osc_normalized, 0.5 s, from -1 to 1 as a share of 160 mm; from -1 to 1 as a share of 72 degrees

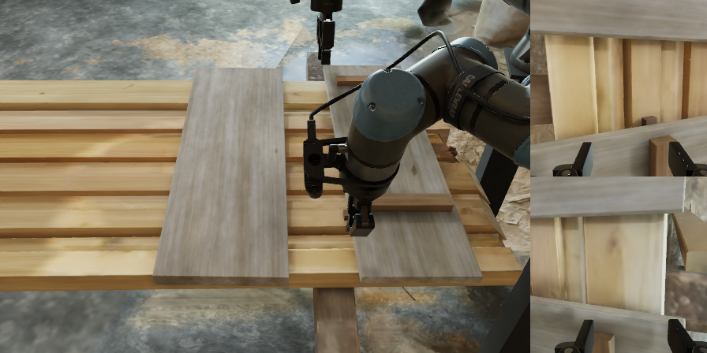R 561 -46 86, -9 31 -95, 23 -92 -32, 64. L 437 470 98, 9 -36 -93, 22 -90 38, 65. Camera 441 1090 700, 17 -73 -66, -97 -24 1

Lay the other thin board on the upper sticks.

[0.830, -0.107, -0.071, 0.319, 0.076, -0.008, -0.48, 0.652, 0.676, -0.130, -0.312, -0.072, -0.008, -0.49]
